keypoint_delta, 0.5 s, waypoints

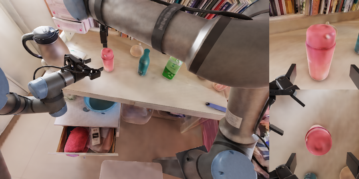R -105 437 534, -2 100 1, -6 -1 100, 82. L -156 541 467, 56 33 76, 81 0 -59, 88. Camera 655, 9 86 50, 99 -10 0

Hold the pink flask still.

done
